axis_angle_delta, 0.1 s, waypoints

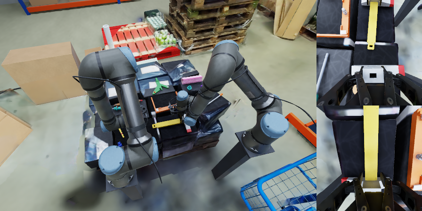R 388 -79 32, 0 -4 -100, 100 -2 0, 60. L 382 242 87, 2 -26 -96, -100 -8 0, 57. Camera -264 245 1146, 59 -12 -79, -22 -98 -1

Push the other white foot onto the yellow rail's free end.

right position: 0.0 0.1 -0.6; rotation: 0.46 -0.04 0.88 0.1
left position: 0.0 0.0 0.0; rotation: 0.47 0.84 -0.25 0.4; gripper: 1.8
